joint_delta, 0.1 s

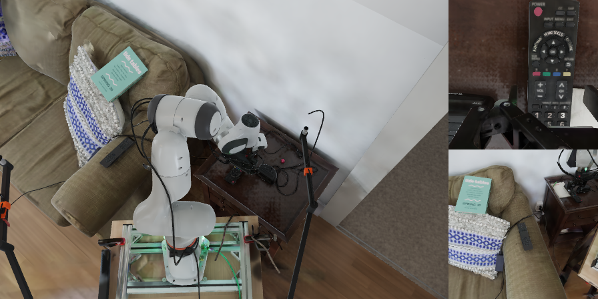R joints -3 32 -23 -138 41 158 -28, 362 -233 38, -8 8 -99, 58 81 1, 73. Camera -345 -155 1596, 45 0 -89, -2 -100 -1

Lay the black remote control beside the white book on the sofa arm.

R481534527517526533483501
